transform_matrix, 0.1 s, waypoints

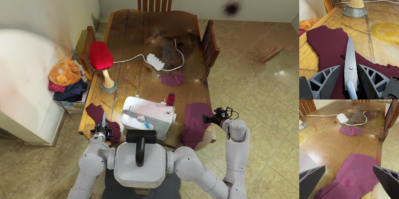R 357 -413 267, 73 31 -61, 38 -92 -2, 89. L 349 324 17, 81 12 -57, 14 -99 0, 43. Camera -182 -26 1272, 53 0 -85, 5 -100 3
right matrix: 0.572 0.382 0.726 0.357 0.222 -0.924 0.311 -0.413 0.790 -0.017 -0.613 0.267; gripper: 0.089
left matrix: 0.566 0.143 0.812 0.349 0.079 -0.990 0.118 0.324 0.820 -0.003 -0.572 0.017; gripper: 0.043

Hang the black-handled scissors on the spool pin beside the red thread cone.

left matrix: 0.564 0.139 0.814 0.350 0.080 -0.990 0.115 0.324 0.822 0.000 -0.570 0.018; gripper: 0.000
